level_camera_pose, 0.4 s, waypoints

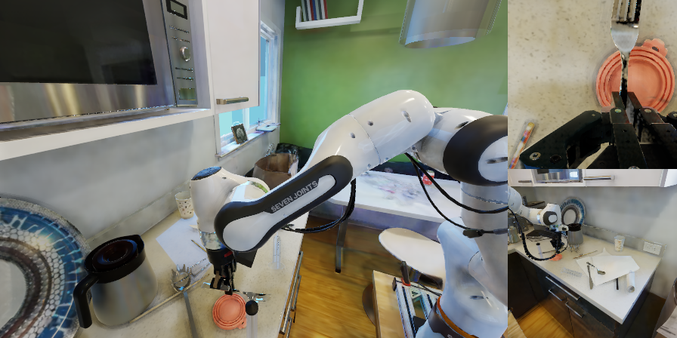R -69 509 403, 11 99 -3, -26 0 -97, 9. Camera 567, 0 36 93, 100 0 0
R483627351511599497474500403009

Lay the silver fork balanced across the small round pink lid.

R482627350510599497473500404000
